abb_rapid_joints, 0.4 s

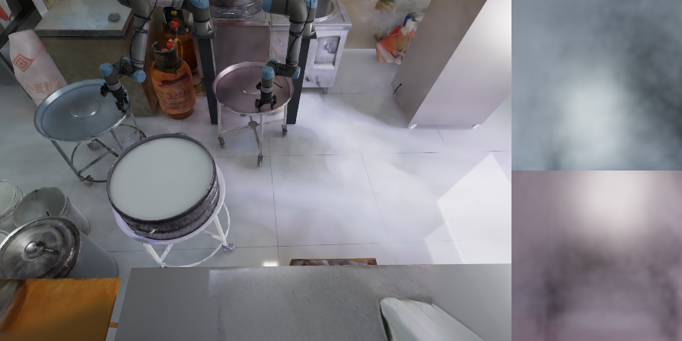R joints 74 -155 -111 -2 90 145, -458 -78 -202, 0 0 -100, 31 -95 0, 87. L joints 52 -158 -82 -31 92 49, -468 874 -173, 0 -1 -100, 100 5 0, 88. Camera -1945 28 1188, 57 -2 -82, -1 -100 1
T_ROB_R: MoveAbsJ [73.5,-154.9,-111.4,-2.0,90.2,145.3], vmax, fine, tool0;
T_ROB_R: g_MoveTo 87.5;
T_ROB_L: MoveAbsJ [52.1,-157.6,-81.7,-31.1,91.8,48.9], vmax, fine, tool0;
T_ROB_L: g_MoveTo 87.6;

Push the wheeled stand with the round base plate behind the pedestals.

T_ROB_R: MoveAbsJ [74.5,-155.1,-109.7,-3.6,90.1,146.2], vmax, fine, tool0;
T_ROB_L: MoveAbsJ [53.2,-156.5,-84.4,-29.2,91.8,50.0], vmax, fine, tool0;
